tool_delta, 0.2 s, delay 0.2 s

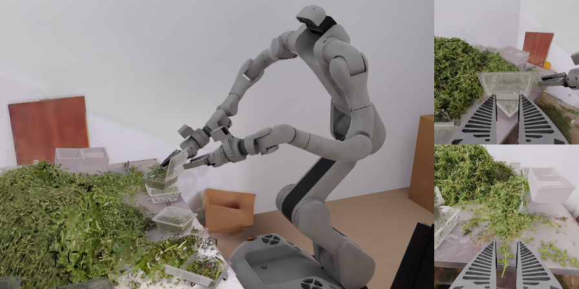R -234 842 2002, -76 57 -32, -39 0 92, 42. L -102 708 1726, -81 43 41, 45 -1 89, 45. Camera 884, 0 34 94, 100 0 0

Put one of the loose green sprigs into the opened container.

R483498510500500500499 L500500500500500500501
